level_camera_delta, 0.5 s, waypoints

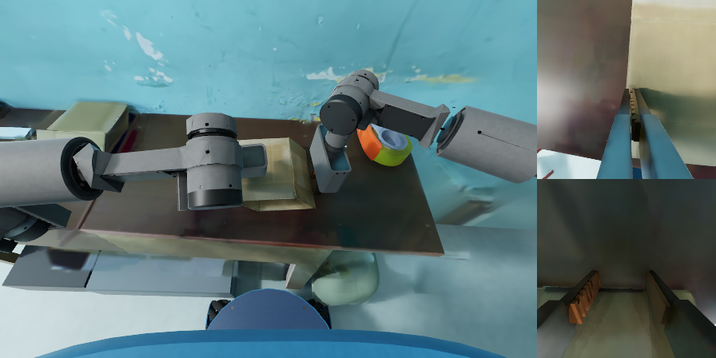R 129 532 329, -7 100 -1, 8 -1 -100, 44. L -77 464 313, -4 92 40, 99 -1 12, 0. Base. Head 0 57. Camera 546, 0 84 54, 100 0 0

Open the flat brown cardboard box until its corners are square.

R491498496499497513499 L523504500501501498500 B500500500
